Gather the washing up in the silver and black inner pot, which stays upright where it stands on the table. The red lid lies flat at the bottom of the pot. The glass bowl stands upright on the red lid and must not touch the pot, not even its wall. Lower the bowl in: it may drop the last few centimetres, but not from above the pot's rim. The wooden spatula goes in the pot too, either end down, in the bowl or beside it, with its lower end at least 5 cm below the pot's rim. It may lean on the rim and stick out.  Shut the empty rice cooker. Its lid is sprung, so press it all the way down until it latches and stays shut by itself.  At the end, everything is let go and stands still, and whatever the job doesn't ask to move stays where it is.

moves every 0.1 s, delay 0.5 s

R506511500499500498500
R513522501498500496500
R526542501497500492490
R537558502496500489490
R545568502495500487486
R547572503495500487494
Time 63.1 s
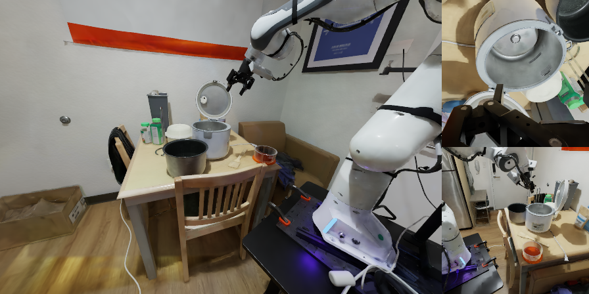C525 R520522451460588526419479445087e617456338

R547572503495500487488
R546572504496499487493
R545571504497499487488
R545571504497499487494
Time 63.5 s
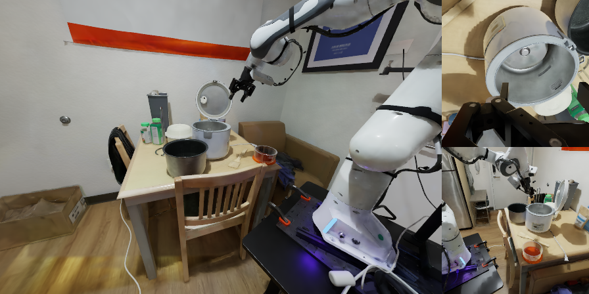C525 R525534451466591523417482447076e616456340

R545571504497499487488
R545571505496499488494
R544571505496499488487
R544571506496499488491
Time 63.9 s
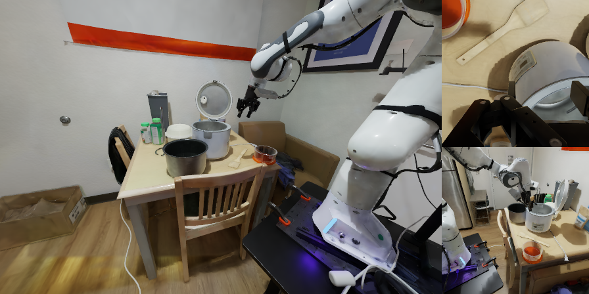C525 R539555451479597516415490449063e613457344

R540565506497499488489
R536559506497500490500
R527544505498500492495
R519531505500501495500
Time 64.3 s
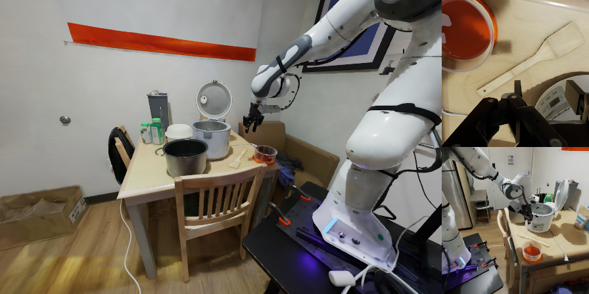C525 R552577451493599510414499449052e608458352

R510515506501501497500
R505505506
R503499506
R502498506
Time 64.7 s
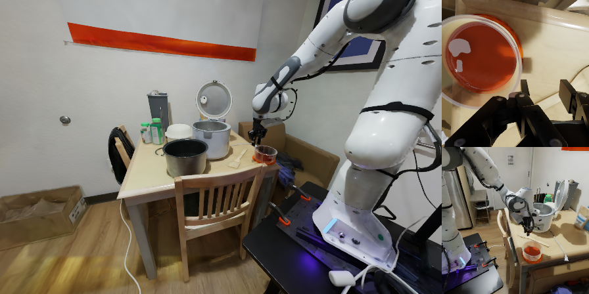C525 R564596452505600505415506448040e603461362

R502498506
R503498505
R502499504
R502499503
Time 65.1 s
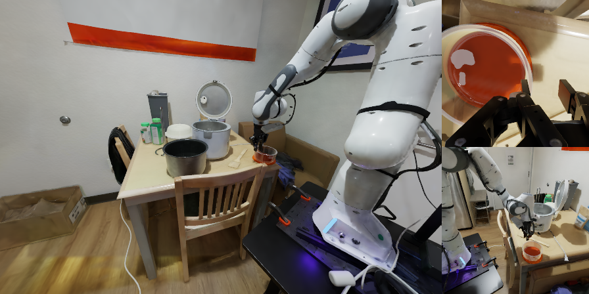C525 R567603452508600503415509448038e600463367

hold
hold
hold
hold
